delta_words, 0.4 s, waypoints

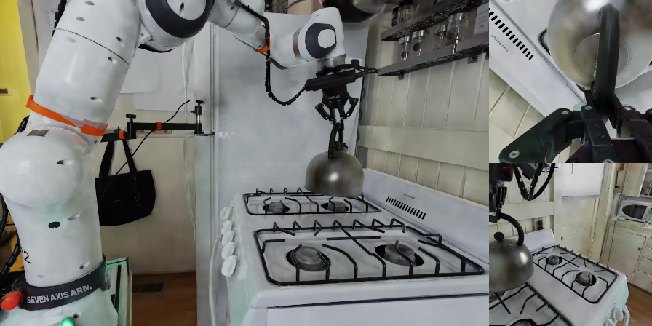R 315 12 812, 27 95 17, -83 13 54, 18. Camera 293, 0 17 99, 100 -2 0

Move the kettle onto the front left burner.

R left 150 up 9 away 32 tipaway 0 close 18
